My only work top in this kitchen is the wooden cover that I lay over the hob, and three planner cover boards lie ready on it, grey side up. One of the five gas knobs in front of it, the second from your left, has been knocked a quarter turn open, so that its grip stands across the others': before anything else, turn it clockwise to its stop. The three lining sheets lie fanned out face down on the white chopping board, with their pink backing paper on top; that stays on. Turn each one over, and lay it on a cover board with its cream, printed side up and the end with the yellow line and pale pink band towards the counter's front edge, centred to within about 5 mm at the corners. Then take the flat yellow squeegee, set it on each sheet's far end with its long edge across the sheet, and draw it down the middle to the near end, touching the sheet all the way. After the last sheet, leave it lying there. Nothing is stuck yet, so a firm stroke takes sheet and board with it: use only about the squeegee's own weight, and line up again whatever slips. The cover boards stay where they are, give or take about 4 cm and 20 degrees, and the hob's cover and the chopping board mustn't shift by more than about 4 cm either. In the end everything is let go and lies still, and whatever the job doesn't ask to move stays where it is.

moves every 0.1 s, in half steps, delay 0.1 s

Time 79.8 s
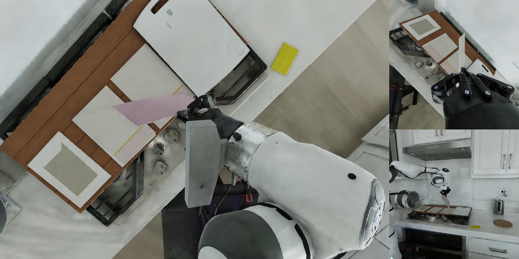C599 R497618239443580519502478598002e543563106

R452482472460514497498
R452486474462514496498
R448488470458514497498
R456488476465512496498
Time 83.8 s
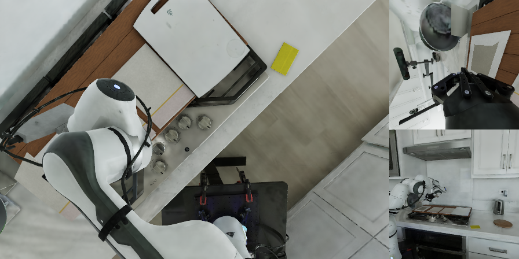C599 R416641195439544435530590533002e531583149

R491494514501506496499
R491496514501504496499
R491496508
R493498504
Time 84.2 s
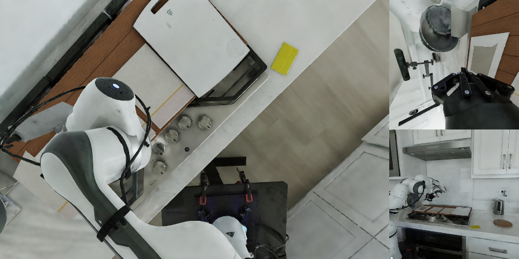C599 R416641196438545435530589534002e530583149

R494500503
hold
R500502503
R501504504
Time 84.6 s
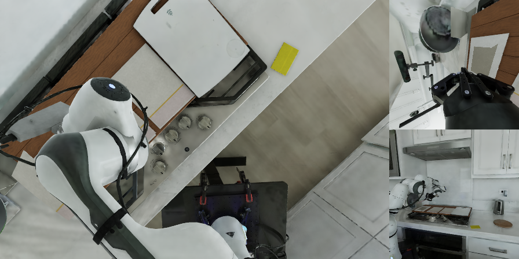C599 R415640196438546436532589533002e530583148

R500502503
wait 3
R504530507496500504499
R507554513491498506499
R508570517490498510499
R508556514493498510498
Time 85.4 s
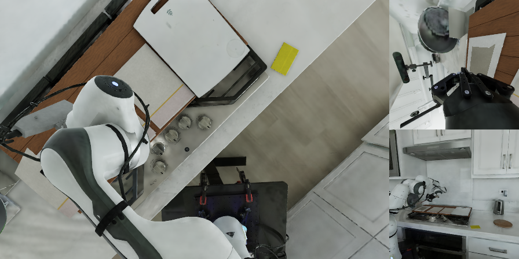C599 R415644197438545435532589531002e529585150

R507548513494496511499
R506534511496496513499
R504526510497496511498
R504522507497498511499e489516511
